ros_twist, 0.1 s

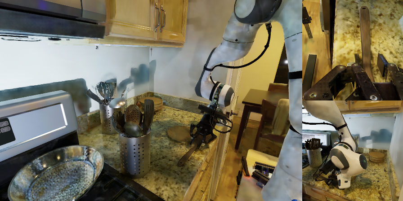R 340 -80 21, 13 77 -63, 99 -3 16, 35. Camera 137 550 460, 57 -76 -32, -80 -60 1

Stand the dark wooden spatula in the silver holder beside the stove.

twist: {linear: {x: 0.000, y: 0.000, z: 0.000}, angular: {x: 0.00, y: 0.00, z: 0.00}}
gripper: {position: 0.036}
